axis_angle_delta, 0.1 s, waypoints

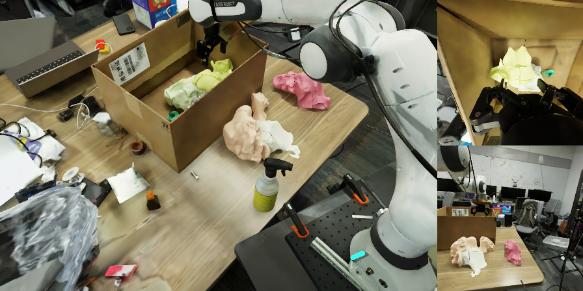R 763 106 203, 0 2 -100, -40 92 2, 84. Camera -71 504 952, 53 -27 -81, -44 -90 0

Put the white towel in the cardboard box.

position: -0.1 0.1 0.0; rotation: -1.00 -0.03 -0.09 0.9; gripper: 8.4
